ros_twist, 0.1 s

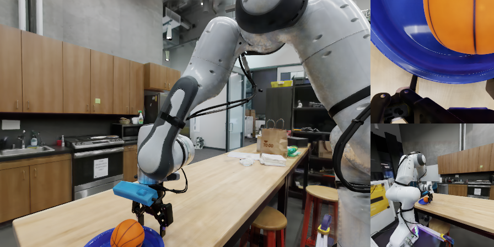R 500 88 11, -3 1 -100, 99 12 -3, 88. Camera 85 464 392, 61 -79 -6, -79 -61 3

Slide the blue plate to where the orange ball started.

twist: {linear: {x: 0.001, y: -0.016, z: 0.161}, angular: {x: 0.00, y: 0.00, z: 0.00}}
gripper: {position: 0.088}
